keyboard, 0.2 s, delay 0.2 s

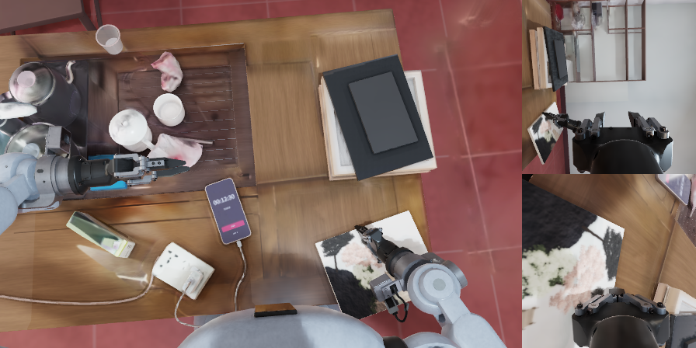R 241 1126 113, -32 81 50, -44 -59 68, 0. L -143 779 187, 100 -1 8, -1 -100 0, 43. Camera 1139, 0 98 22, 100 0 0

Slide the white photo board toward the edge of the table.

R> d1 r1 s4
